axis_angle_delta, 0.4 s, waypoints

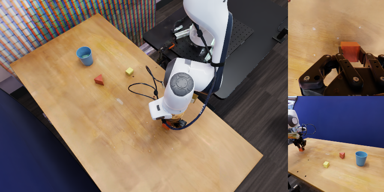R 492 226 46, 1 -1 -100, -28 96 -1, 37. Camera 747 368 861, -29 -34 -89, -75 66 -1

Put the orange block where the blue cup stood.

position: 2.2 -14.7 2.1; rotation: 0.20 0.97 0.13 0.8; gripper: 0.0
